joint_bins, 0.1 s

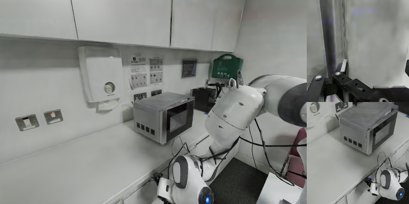R joints 43 31 -2 -124 -119 147 63, 517 345 -105, 78 1 -63, -63 0 -78, 88. Camera 136 648 534, 75 -59 -31, -62 -78 -1

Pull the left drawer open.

129 123 130 122 136 131 123 255
